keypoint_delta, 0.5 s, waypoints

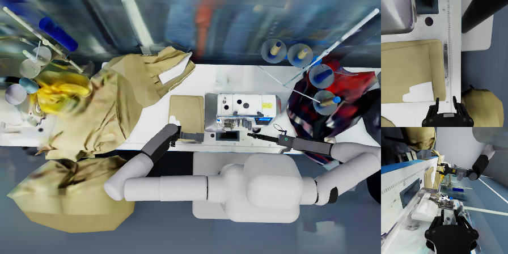R 303 1271 156, -98 2 21, -5 -99 -14, 25. L -99 1358 139, -6 100 -1, -5 -2 -100, 38. Camera 1416, 0 99 15, 100 0 0

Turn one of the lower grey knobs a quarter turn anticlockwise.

R500500522500494499501503500 L500500500500500505500499496
